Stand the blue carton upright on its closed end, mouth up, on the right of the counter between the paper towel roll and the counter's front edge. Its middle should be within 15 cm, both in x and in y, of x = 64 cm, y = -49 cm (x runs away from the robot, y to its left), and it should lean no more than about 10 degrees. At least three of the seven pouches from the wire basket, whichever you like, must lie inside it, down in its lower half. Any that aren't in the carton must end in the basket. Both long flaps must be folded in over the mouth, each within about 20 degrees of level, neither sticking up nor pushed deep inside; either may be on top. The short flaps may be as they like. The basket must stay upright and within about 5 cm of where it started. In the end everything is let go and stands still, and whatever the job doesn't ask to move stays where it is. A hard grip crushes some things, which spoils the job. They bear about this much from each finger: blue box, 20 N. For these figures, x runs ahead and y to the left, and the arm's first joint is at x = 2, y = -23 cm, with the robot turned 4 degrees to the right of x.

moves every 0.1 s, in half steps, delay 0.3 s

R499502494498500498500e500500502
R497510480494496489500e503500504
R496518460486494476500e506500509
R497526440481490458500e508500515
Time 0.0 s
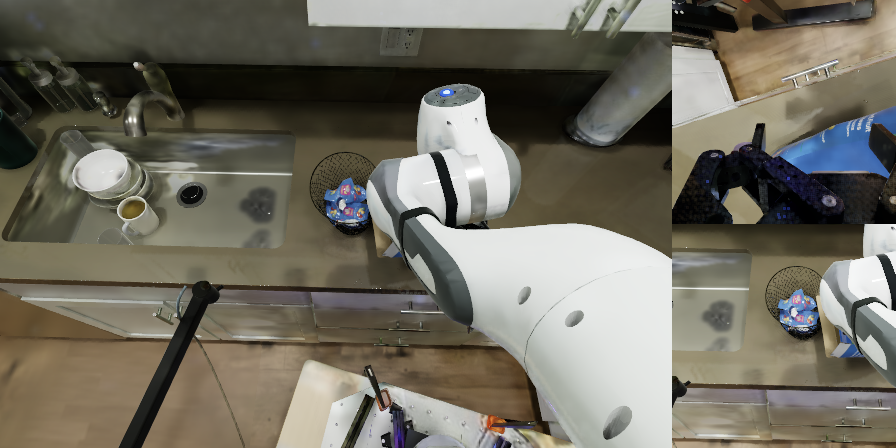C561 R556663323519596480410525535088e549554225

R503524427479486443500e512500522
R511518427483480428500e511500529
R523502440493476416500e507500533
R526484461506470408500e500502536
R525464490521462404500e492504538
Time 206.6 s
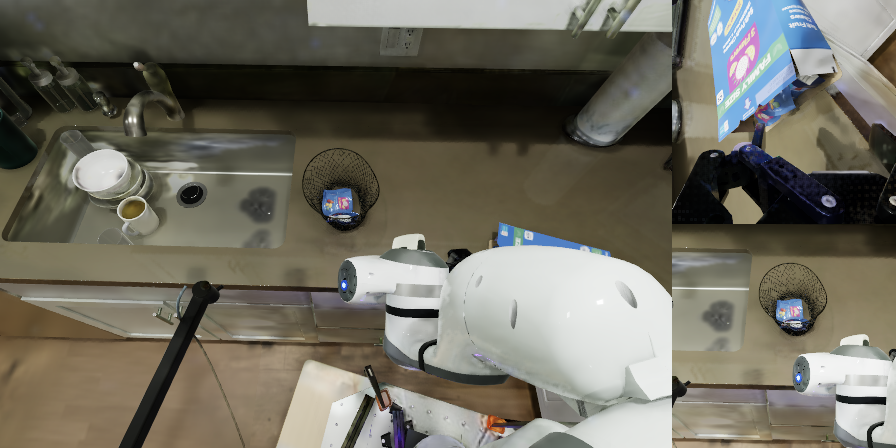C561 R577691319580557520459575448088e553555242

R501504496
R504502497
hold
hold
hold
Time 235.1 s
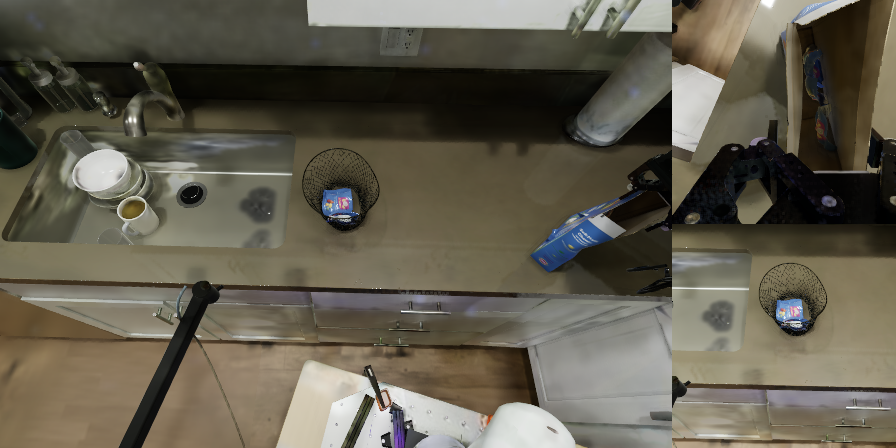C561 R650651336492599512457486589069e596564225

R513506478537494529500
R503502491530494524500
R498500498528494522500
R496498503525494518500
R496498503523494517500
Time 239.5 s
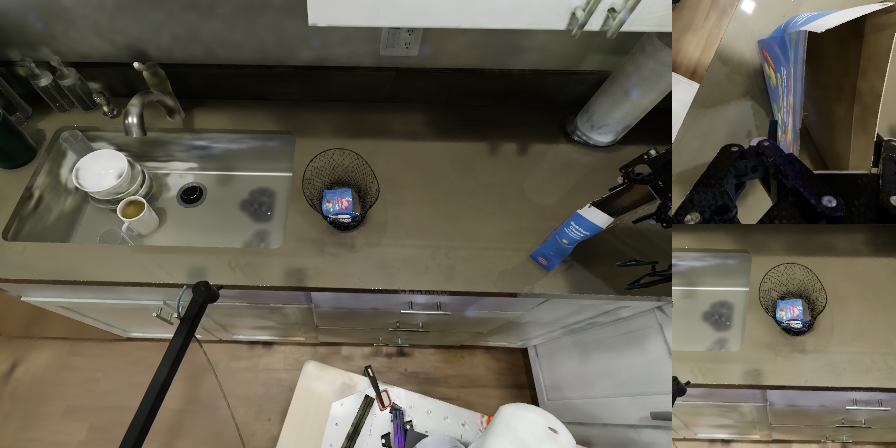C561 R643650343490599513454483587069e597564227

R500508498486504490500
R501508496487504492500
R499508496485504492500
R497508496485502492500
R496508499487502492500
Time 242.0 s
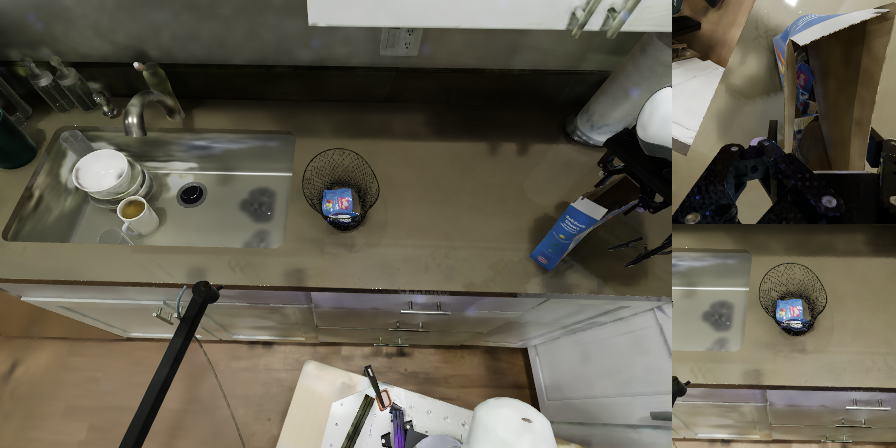C561 R641652346501600497454503589069e595564238

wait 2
R498476500
R498452500
R498432500
R500420498
R506430499
R512440500
R521462505501482504500
R528478512501464504500
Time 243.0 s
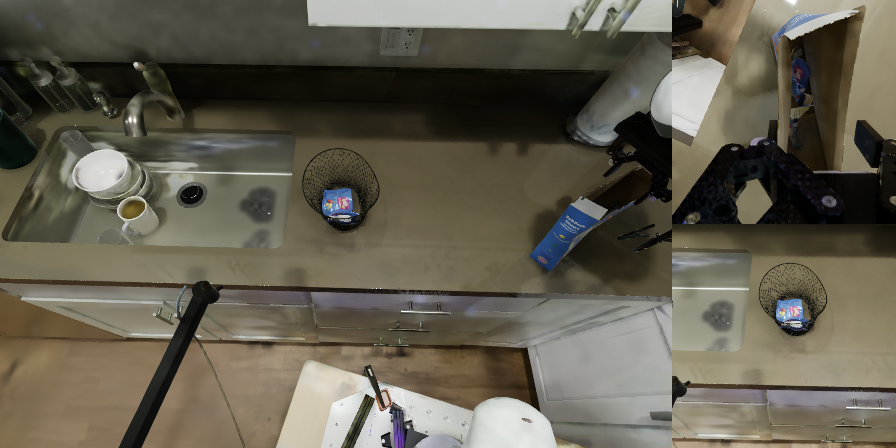C561 R641643348502600497455503589069e595564238

R536490521501450504460
R540498524499444506460
R543500528499440506463
R543500530499438506473
R539498530501440506484
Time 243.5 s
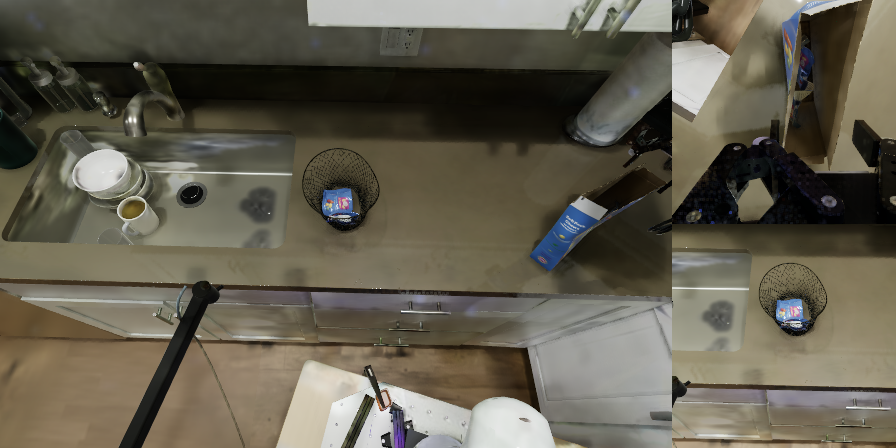C561 R647636349503600497440504580055e599567239

R535494529501446506494
R530492526501454506500
R520490521503468504500
R517490518502472502500
R517488516502472500500
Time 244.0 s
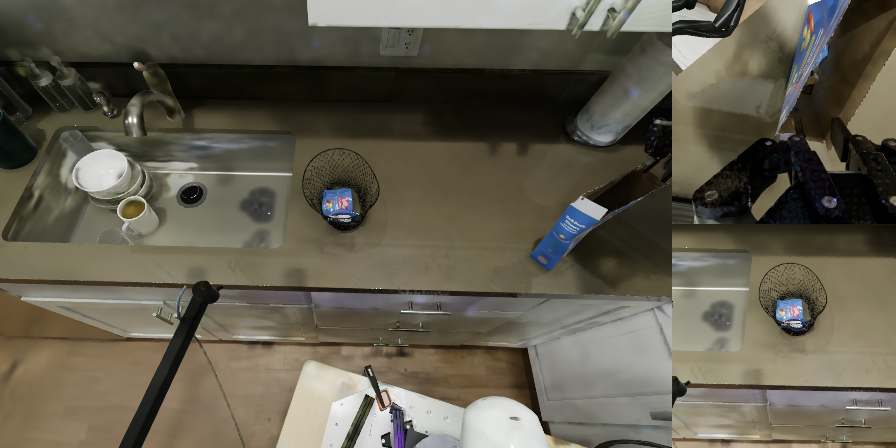C561 R654637352501600497418503557029e607574243

R517486516500472500500
R519486517500470500500
R519486517502470500500
R515488516502438502500
R510488511502406502500
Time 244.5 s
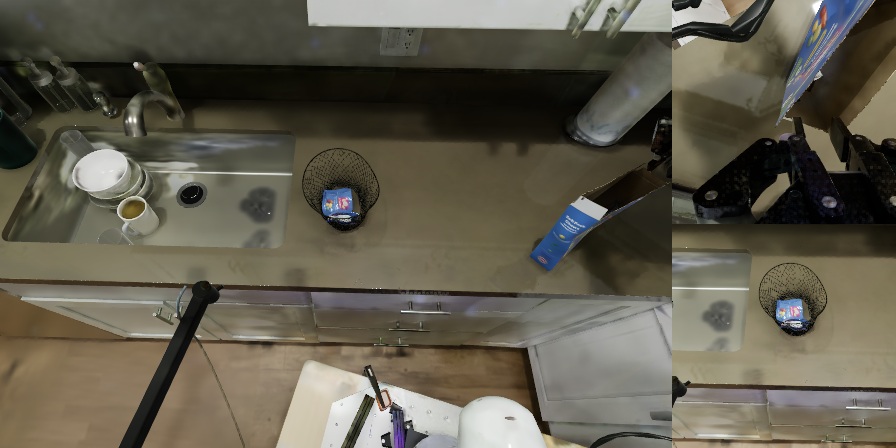C561 R657637354500600497411502545029e611577245

R504486510501382504500
R500484510503370504500
R498484511503366506500
R498484511503364506500
R497484509505402505500
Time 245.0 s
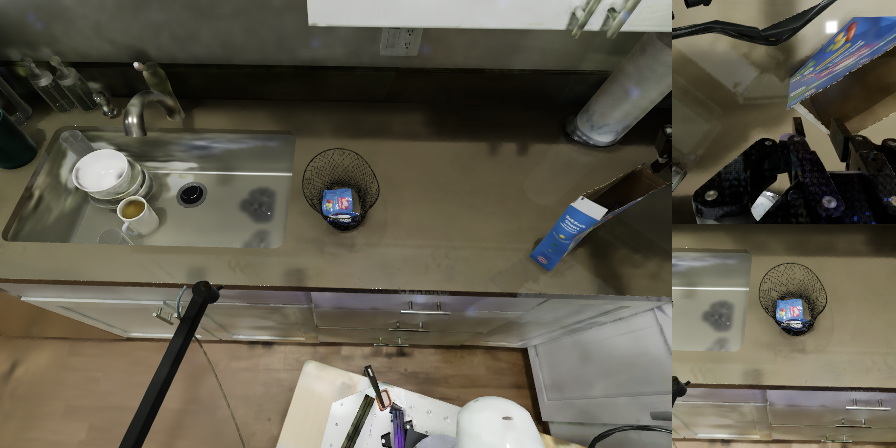C561 R659637355501600495400501494029e614581247

R497484509505440503500
R497482507507468503500
R497480505504480501500
R497478505504486499500
R497478505504488499500
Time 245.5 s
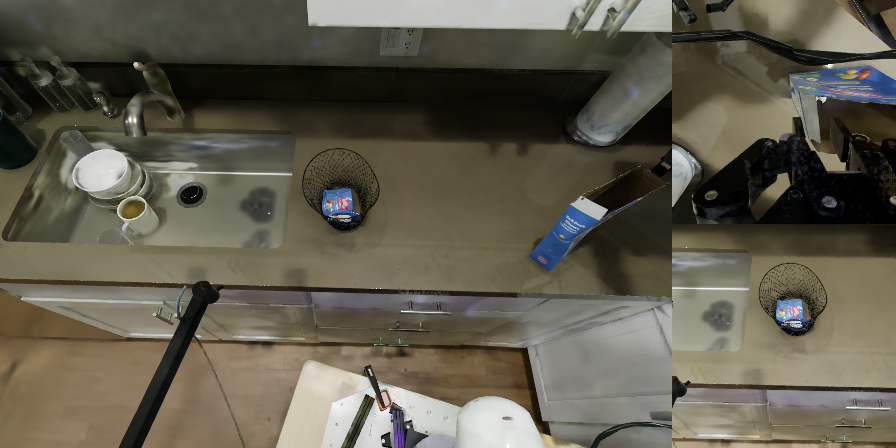C561 R659638355500600495417498444029e617585248

R497480505504492499500
R498488500
R502494498
hold
hold
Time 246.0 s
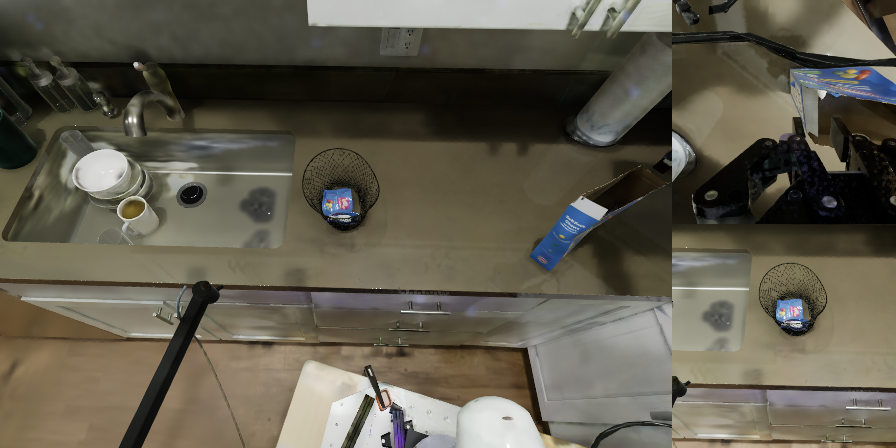C561 R658635356500600498421499439029e617585248

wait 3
R498514500502502500500
R498526500504502501500
R498536500
R499544504
R497548509
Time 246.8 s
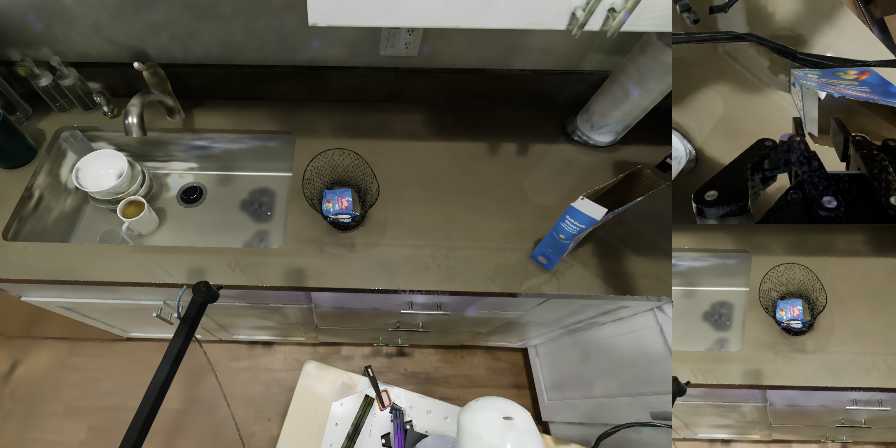C561 R659635356500600497421499439029e618585247

R496550511506502499500
R498552512506502499500
R498552512506504499500
R498552512506504499500
R500552512506506499500
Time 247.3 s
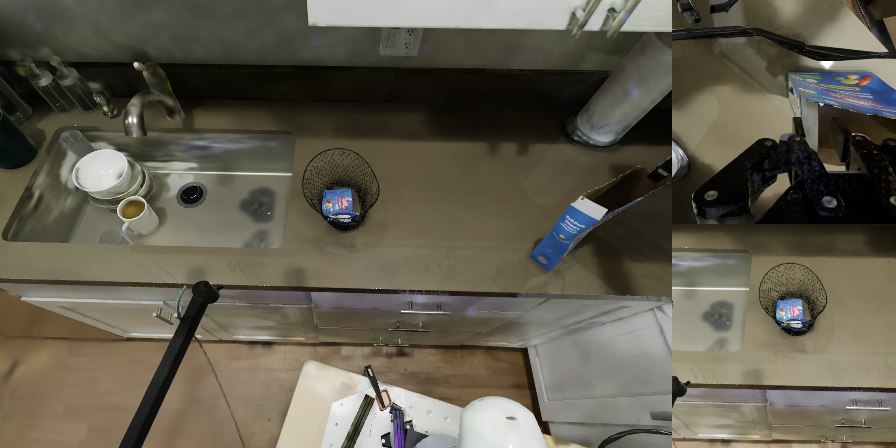C561 R659641354499600497422498438029e619586244

R500540512504506499500
R502528512504506499500
R497514509506504497500
R493504505509504493500
R486496500511504490500
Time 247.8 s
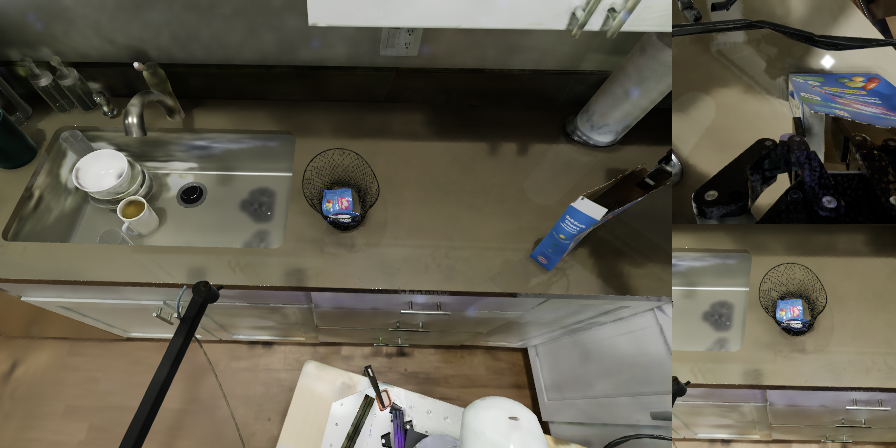C561 R658649354499600497422497438029e621588242

R480488491512506486500
R473482482514506484500
R468478477515506479500
R465482473513504480500
R466488475511504482500
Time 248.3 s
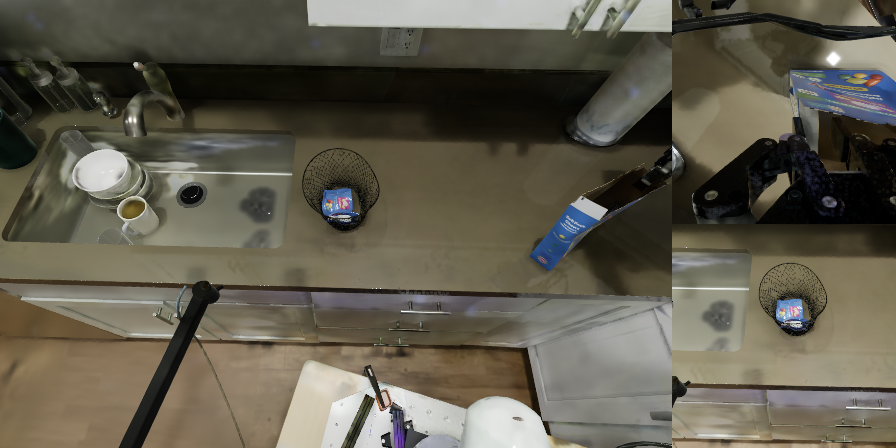C561 R656647354502600502422503438029e621587238

R470494478510504484500
R477500485508504487500
R482502491508506489500
R483500493509506491500
R483500493509504491500
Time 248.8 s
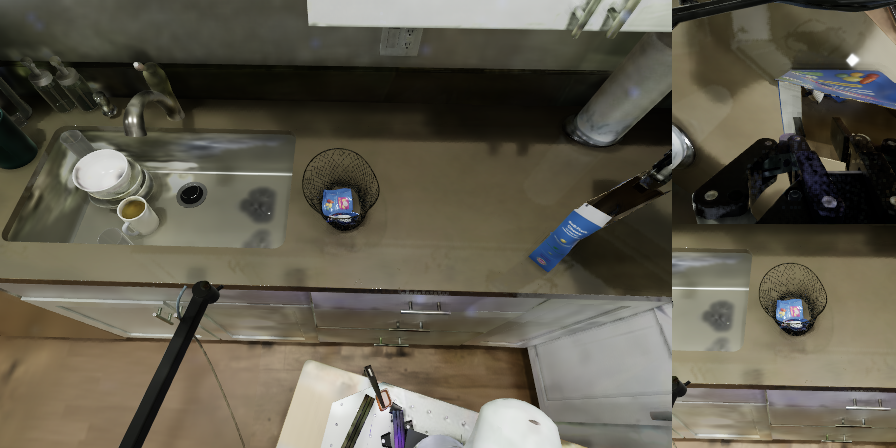C561 R652643350510599507423513438029e619582228

R485498492509504491500
R485498494509504491500
R489500498509506493500
R494502499507506495500
R496504503506504497500
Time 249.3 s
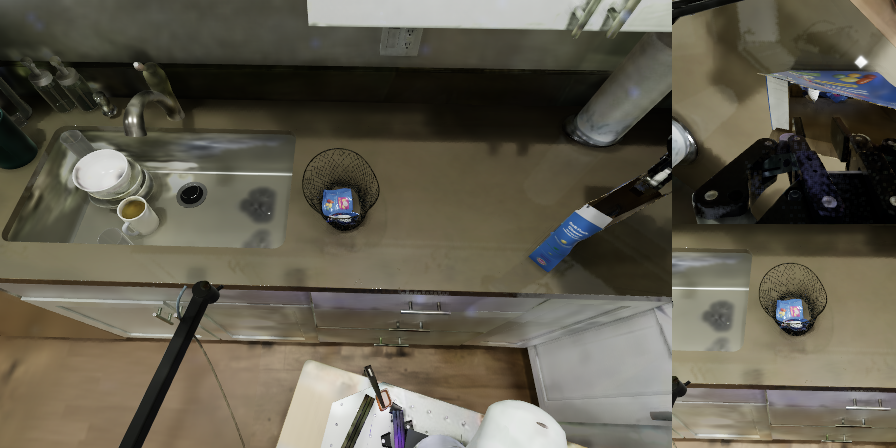C561 R649642348514598510423518438029e617580223

R497504505506504497500
R497504507506504497500
R497504507506504497500
R498504502
hold
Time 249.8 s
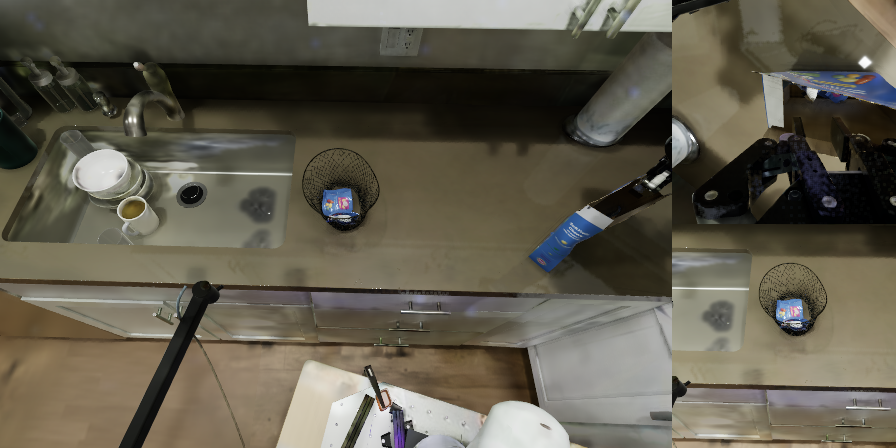C561 R648641347516598512423520439029e616580221

hold
hold
hold
hold
hold
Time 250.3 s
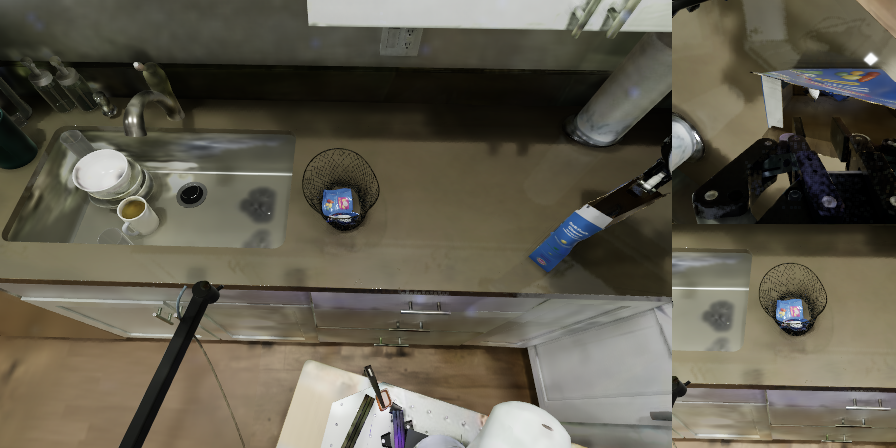C561 R648642347517598513423522440029e616579220

R497498507
R494498513
R493500517
R490500524
R490492524
R492484524
R497468521
R501452516
R491448506497500505500
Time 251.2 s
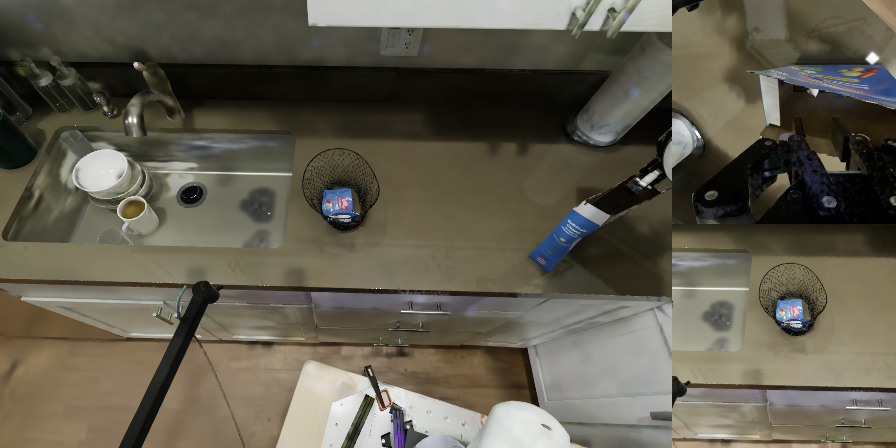C561 R646641349518597514423523440029e615578221

R481448495493500507500
R462462480488500512500
R451474469486500516500
R437486459485498519500
R427494451483500521500
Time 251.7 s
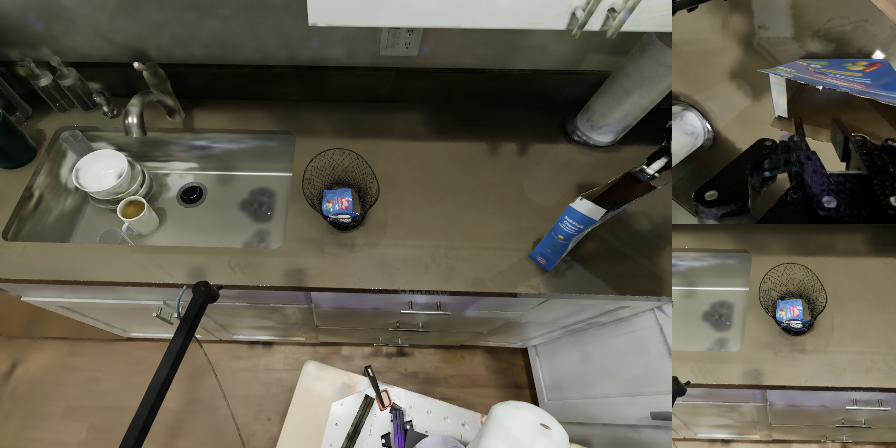C561 R645634350519597514423524441029e614577222

R426500445483500521500
R429504446485500521500
R438506451487500518500
R454504463490498516500
R459504468492498513500
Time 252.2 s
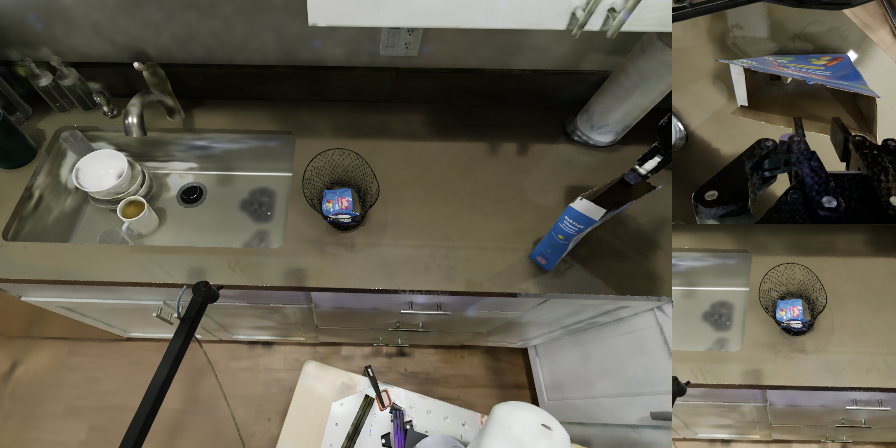C561 R634632344511599507421513440029e613576221

R461502470492498513500
R461502472492500513500
R463502473492500515500
R465500473492500515500
R468500475494498515500
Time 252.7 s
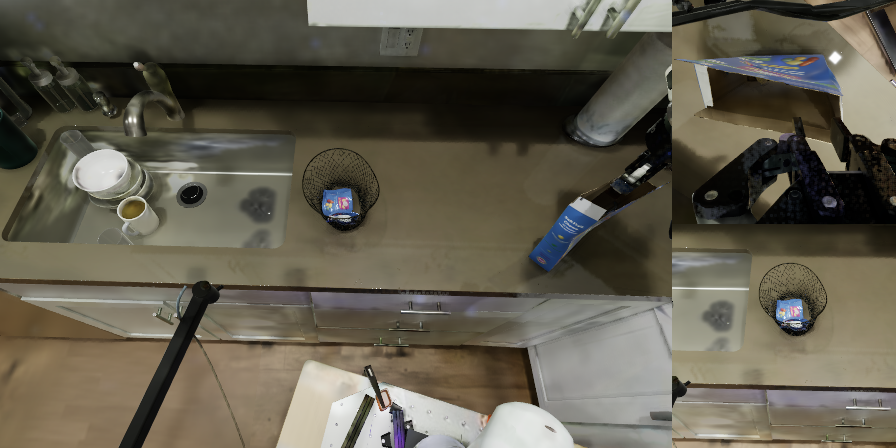C561 R628633340507600504421508439029e612575219

R468498475494498513500
R468498477494498513500
R472498478496498513500
R477498481496498513500
R481498483496498511500
